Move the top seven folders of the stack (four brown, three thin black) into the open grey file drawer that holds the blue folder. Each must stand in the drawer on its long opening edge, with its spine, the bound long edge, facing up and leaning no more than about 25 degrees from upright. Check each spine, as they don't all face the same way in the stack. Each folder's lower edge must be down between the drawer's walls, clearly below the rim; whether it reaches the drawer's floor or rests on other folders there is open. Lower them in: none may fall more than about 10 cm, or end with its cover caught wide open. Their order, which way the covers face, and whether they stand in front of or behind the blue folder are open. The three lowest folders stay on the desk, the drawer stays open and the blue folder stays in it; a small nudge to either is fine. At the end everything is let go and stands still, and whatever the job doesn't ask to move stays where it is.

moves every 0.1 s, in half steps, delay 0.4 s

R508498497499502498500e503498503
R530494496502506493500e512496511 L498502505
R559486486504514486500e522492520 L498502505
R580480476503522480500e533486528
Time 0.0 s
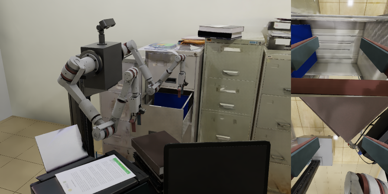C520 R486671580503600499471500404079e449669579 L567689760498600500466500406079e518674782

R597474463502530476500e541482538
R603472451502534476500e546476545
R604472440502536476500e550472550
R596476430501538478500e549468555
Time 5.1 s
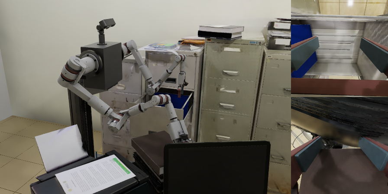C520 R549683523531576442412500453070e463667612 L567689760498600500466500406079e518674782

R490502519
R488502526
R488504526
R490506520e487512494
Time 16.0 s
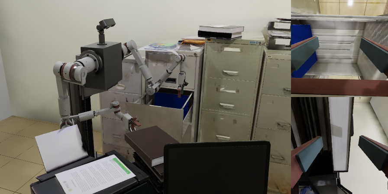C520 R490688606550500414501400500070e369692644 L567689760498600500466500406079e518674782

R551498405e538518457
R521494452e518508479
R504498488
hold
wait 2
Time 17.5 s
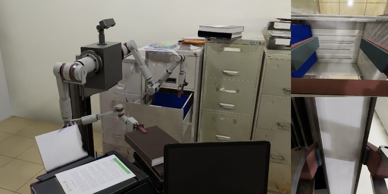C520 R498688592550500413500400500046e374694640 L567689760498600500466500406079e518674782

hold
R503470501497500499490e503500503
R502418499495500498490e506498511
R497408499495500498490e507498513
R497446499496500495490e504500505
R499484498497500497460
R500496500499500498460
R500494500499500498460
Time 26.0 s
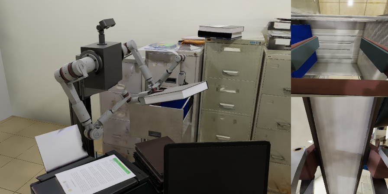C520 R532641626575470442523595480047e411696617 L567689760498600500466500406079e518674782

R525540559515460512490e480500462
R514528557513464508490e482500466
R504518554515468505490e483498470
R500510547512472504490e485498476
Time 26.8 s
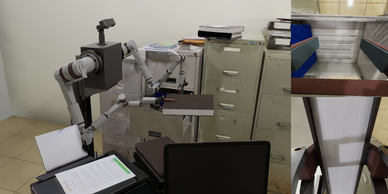C520 R543659649599493487508599509047e404696604 L567689760498600500466500406079e518674782

hold
hold
hold
L503502490497500503500e502498495
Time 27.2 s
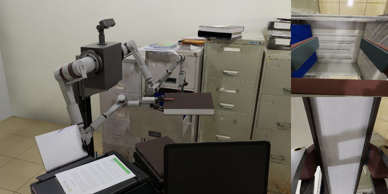C520 R543659651599494490507599512047e403696602 L567689760498600500466500406079e518674782

L509506465486504509500e507492483
L515510433473506518500e510484469
L515508399458508525500e515474452
L513496368447508531500e518468443
L506476339434510536500e519458434
L497448325424510538500e516456431
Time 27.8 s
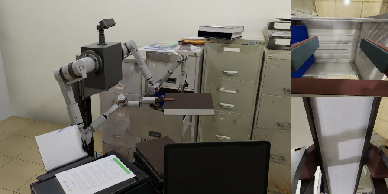C520 R543659651599494490507599512047e403696602 L568691753490599490465487407079e519672778

L491418319418508538500e513452430
L488396330422506536500e511452435
L488380347425506535500e508452438
L488380377434504530500e505458447
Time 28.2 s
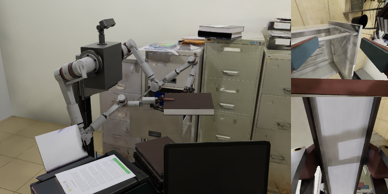C520 R543659651599494490507599512047e403696602 L570686720464578448468438429079e523664766

L491404416451502524500e501470461
L496440453471502514500e500480477
L498478484491500505500e501492491
L501494496
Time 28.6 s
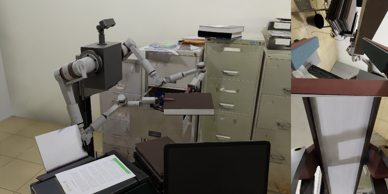C520 R543659651599494490507599512047e403696602 L567660685446523419489403480079e524655754

hold
hold
hold
L499502462e503490490
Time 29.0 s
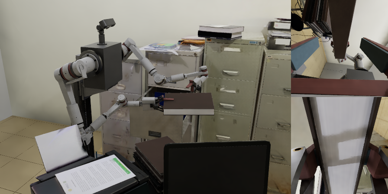C520 R543659651599494490507599512047e403696602 L567654681445514417493401488079e525652749

L495508391500502500500e504470471
L487512379e505464466
L487506441e502480482
L497500491
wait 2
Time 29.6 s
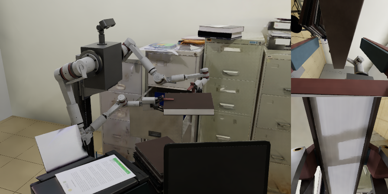C520 R543659651599494490507599512047e403696602 L565655663445513417494401489079e525649747

hold
L500500500500502500460
L500500500500502500460
L500500500500500500460
L500500500500500500460
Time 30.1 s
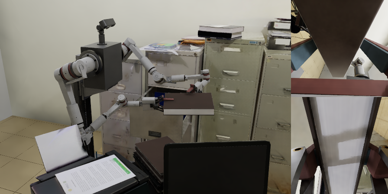C520 R543659651599494490507599512047e403696602 L565656662445513418494401489079e524648745

L500500500500500500460
L500500500500500500460
L499500498500500500460
hold
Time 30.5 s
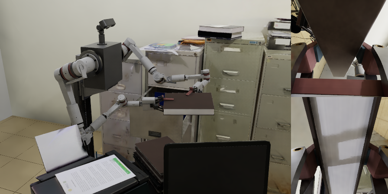C520 R543659651599494490507599512047e403696602 L565656662445513418493401488046e525647745

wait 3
R500500500500500500533
R500500500500500500533
R500498500500498500529
R500504500501500502510 L500498500495502491490
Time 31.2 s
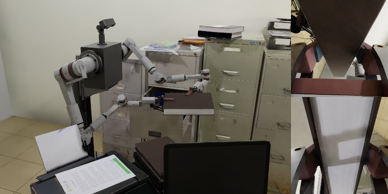C520 R543659651599493491508599512048e404696602 L565656662445513418494401488046e525647745

L502496499
R498504501 L502496499
R498504501 L502496499
R500506500 L502496499
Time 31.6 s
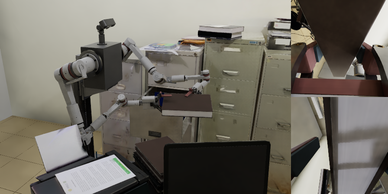C520 R543656651599492491509599511080e404696602 L564658662443514419496401485046e525648745

R500506500 L502496499
R500506500 L502496499
R500506500 L502496499
R500506500 L502498499
R500506500 L504498499
R500506500 L504496499
R500504500 L502496499
R500504500 L502496499
R464514506498496501500e464502487 L502496499
R392528519498492501500e397502473 L502496499
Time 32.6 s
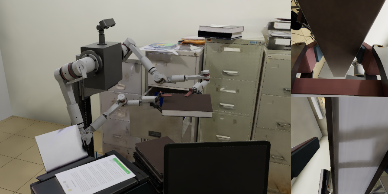C520 R543656651599492491509599512080e403696602 L564658662443515419496401485046e525647745

R378528522500492500500e384498473 L502496499
R373522524500490500500e382498474 L502496499
R450518514501494504500
R499508498 L500496500
R500510500 L499496498
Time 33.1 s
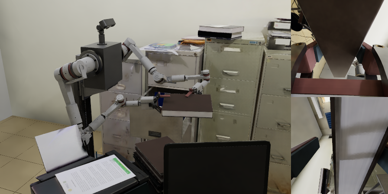C520 R528657654599489495512599511080e396696600 L565658663444515419494401485046e525647745

R500508500
R500508500
R500506500
hold
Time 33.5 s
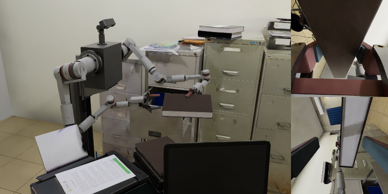C520 R525657655599489497511599511080e387696598 L565659663444516419494401485046e526647746

hold
L507494513504500501490e507498508
L521482548514502497490e523494530
L536470589528502490490e545486556
L543460621542502487490e557478577
L538458642550500486490e565466594
L529458653558500484490e564460602
L517466649560498485490e558454603
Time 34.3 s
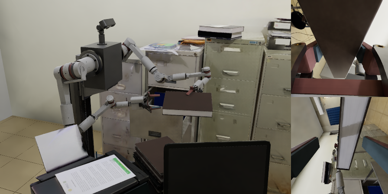C520 R525657655599489497511599511080e387696598 L569655673443526422491404475046e530645752

L508474635555494487490e544458595
L505484609543494489490e531466574
L504494566528494494490e518478545
L504498522510496499490e506490517
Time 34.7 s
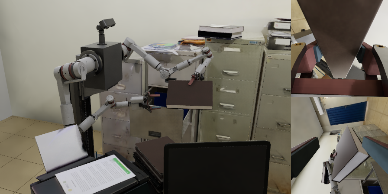C520 R525657655599489497511599511080e387696598 L574645707448563443482426435046e543638772

hold
hold
hold
hold
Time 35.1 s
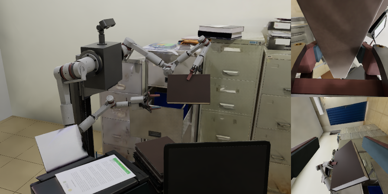C520 R525657655599489497511599512080e387696598 L574643719451573452481438424046e547633782

L493500505504500501490e501498504
L472498512513504500490e503494509
L447498525525512500490e507488519
L425502539538516499490e511484524
L406510557549518500490e511482530
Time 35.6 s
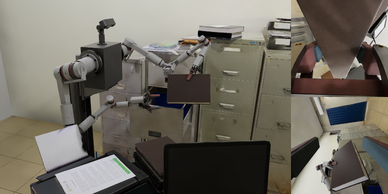C520 R525657655599489497511599512080e387696598 L572643719451575455481440422046e547632783

L399518574554522498490e510482535
L399522591560524496490e510480535
L411520602562522495490e509480533
L423518606559520494490e506482530
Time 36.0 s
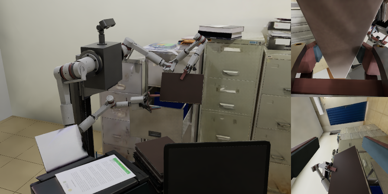C520 R525657655599489497511599512080e387696598 L557643727447582479472460412046e549630787

L442514599552518492490e505486526
L500500500500500500490
L500500500500500500490
L497486516509498497490
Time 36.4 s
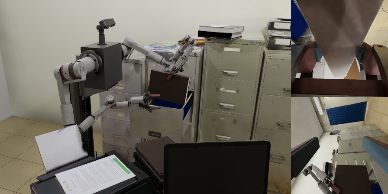C520 R525657655599489497511599512080e387696598 L537646746450583524456500410046e550627792

L497486533516500497460
L501512510508498497460
L502518499501496497460
L500506500
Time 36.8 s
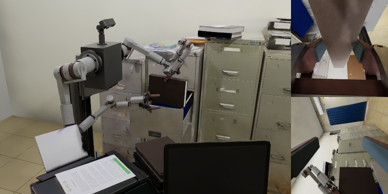C520 R525657655599489497511599512080e387696598 L535648746450582527453501412046e550627793

hold
hold
hold
hold
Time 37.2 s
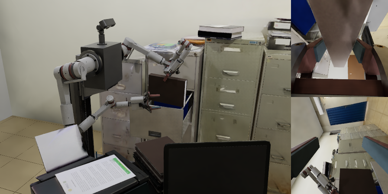C520 R525657655599489497511599512080e387696598 L535649748451582530453504412046e551626794

hold
hold
hold
hold
hold
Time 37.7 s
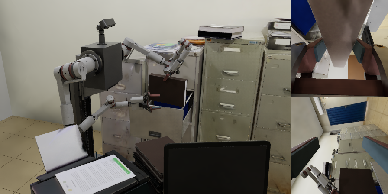C520 R525657655599489497511599512080e387696598 L535649748451582530454505411046e551626794

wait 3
L488492508503502501490e501498502
L469474526505508507490e503492508
L466472531503514508490e503492508
L485486516501508504490e501496504
L499496503
L499500498
hold
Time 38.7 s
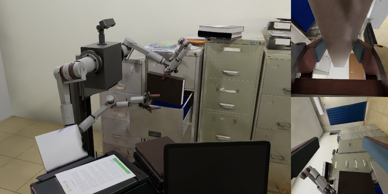C520 R525657655599489497511599512080e387696598 L530645753450579535450506414046e551626795

hold
L499510496498500501490e498508501
L497542486492496503490e489534504
L491584475489492506490e478566510
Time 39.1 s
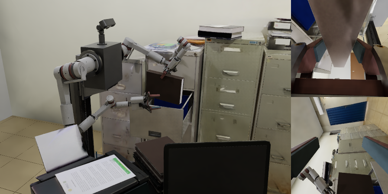C520 R525657655599489497511599512080e387696598 L530645753450579535450506414046e550628795

L486622467486490509490e462594513
L481648464486488507490e449612518
L477664470485486505490e435620525
L470672477485488505490e422620530
L467670486486490503490e416610532
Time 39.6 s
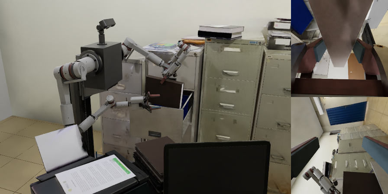C520 R524657655599489497511599512080e387696598 L529661748446580526455498411046e545639797

L465656498489490500490e414596533
L468632505493494498490e422578530
L474596509495498498490e438554522
L482558509e459534517
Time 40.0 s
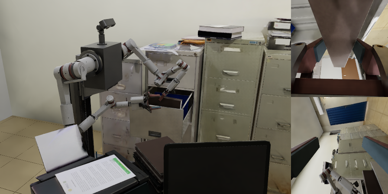C520 R524657655599489497511599512080e387696598 L524701742443582510465487407046e530663803

L491520503e484512508
L496504499
hold
hold
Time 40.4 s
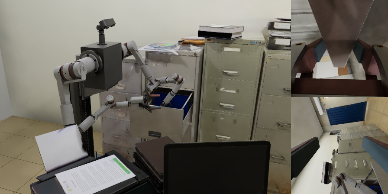C520 R524657655599489497511599512080e387696598 L520718744444583507467486407046e520673807

hold
L500500500497502499514
L500500500497500499511
L499498498498500501509
hold
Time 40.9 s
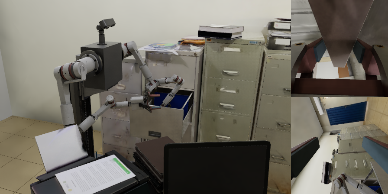C520 R524657655599489497511599512080e387696598 L520718744444583507467486407046e518674808

hold
hold
hold
hold
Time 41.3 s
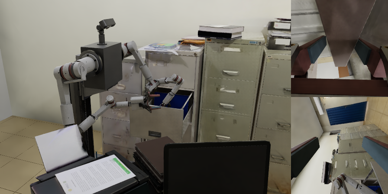C520 R524657655599489497511599512080e387696598 L520718743445583505466483407055e519674807

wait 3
L503480501e507496495
L510426509501498504500e522484490
L517374519e536470483
L525358529502500499500e543462478
L523374534501502496500e539464480
L517420524500504494500e525474487
L508468510e511488494
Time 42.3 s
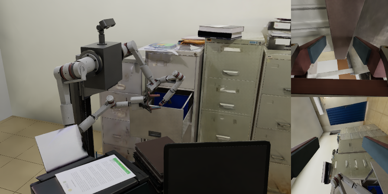C520 R524657655599489497511599512080e387696598 L521703746442582506468484407055e522671806

L503494501
hold
hold
hold
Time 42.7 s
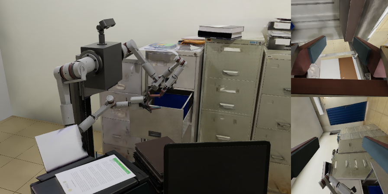C520 R524657655599489497511599512080e387696598 L525684751445583508465486407055e528666803

R503500497498502501500e501500502
R508500487494506500500e506502504
R513500472488510502500e508502506
R521500458483512506500e513502506
R526500448479516507500e518502509
R527502437478520510500e522502513
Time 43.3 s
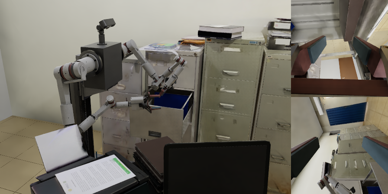C520 R525658654599490495510599510080e388696598 L525684751445583508465486407055e528665803

R528504430475520513500e524502515
R529504426472522516500e527502516
R528508422471522519500e530502519
R524508424471520521500e529502517
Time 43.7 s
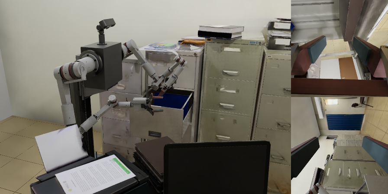C520 R530659643599495484504600493080e391697600 L525684751445583508465486407055e528665803

R521514421473520525500e530500519
R518514426473518526500e532500518
R514516431476516528500e531498516
R510516439478512527500e529498517
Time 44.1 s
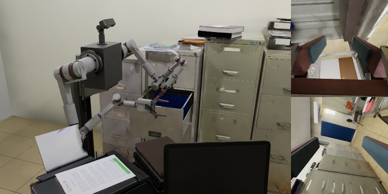C520 R536661626595504468486595470080e396697604 L525684751445583508465486407055e528665803

R508516444480510528500e527498516
R504518452482508528500e524498515
R503516461485504524500e519498512
R501516466488504521500e517498511
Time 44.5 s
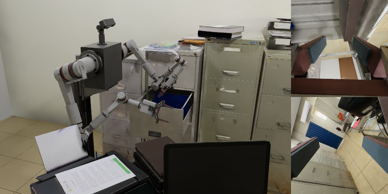C520 R539666609587518454460579454080e403697608 L525684751445583508465486407055e528665803

R499512473491502516500e514498510
R500510483494500513500e510498505
R500506489496500508500e508498504
Re505500502
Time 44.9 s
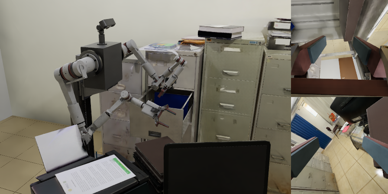C520 R539670601581527449446566449080e407697610 L525684751445583508465486407055e528665803

hold
hold
hold
hold
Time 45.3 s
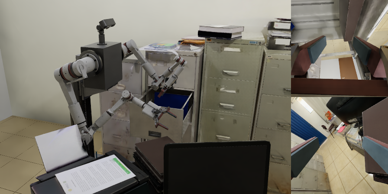C520 R539671599580530448442561447080e410696611 L525684751445583508465486407055e528665803

R504502488499502503500e509498501
R513508453495508510500e526494495
R525516408490514519500e547488488
R532518368489518527500e567482480
R529520343489522536500e582472475
R525520330493522539500e594464471
R518520330500518542500e599454467
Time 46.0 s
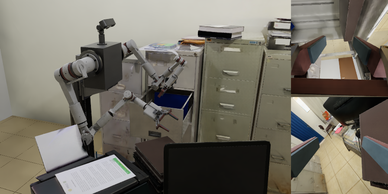C520 R542673588574534442434554447080e415694610 L525684751445583508465486407055e528665803

R509520346509514543500e601444466
R504518369515510543500e599436467
R506516398520502539500e595432468
R506514426527498533500e584432472
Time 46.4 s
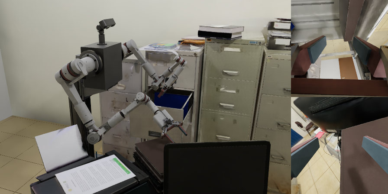C520 R546680549548553430412524458080e436686603 L525684751445583508465486407055e528665803

R507510453526494527500e570436475
R510504475523490522500e555444481
R509502490520490514500e540456486
R506498498511494507500e521476493
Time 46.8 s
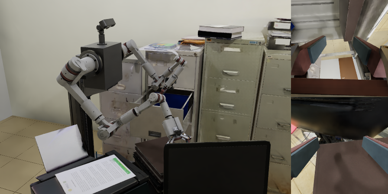C520 R546685530529573439408504461080e452675598 L525684751445583508465486407055e528665803

Re508492497
hold
hold
hold
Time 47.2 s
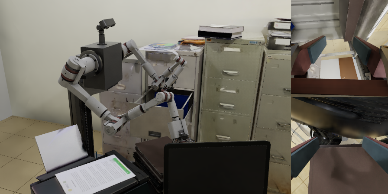C520 R548686527523584451410499456080e461665595 L525684751445583508465486407055e528665803

hold
R499508492500500500477
R498516484502498499477
R496522482502498499484
R496524482
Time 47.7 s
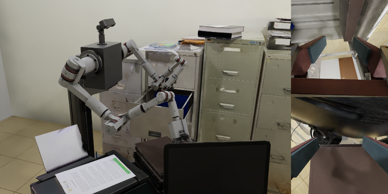C520 R548686527523584452410499456080e461665594 L525684751445583508465486407055e528665803

R497526484
R497514491
R497518497
R500524500
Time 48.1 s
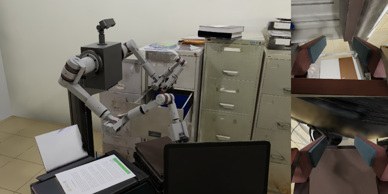C520 R548690524524585453411500454055e460666593 L525684751445583508465486407055e528665803

R498520501
R493510511
R490508520
R491506518
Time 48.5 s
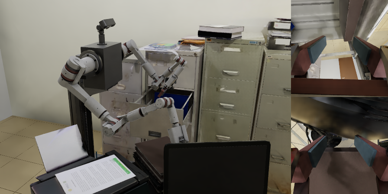C520 R547694523524585453411500454055e459667593 L525684751445583508465486407055e528665803

R490502520
R487500524
R487504528
R491502518
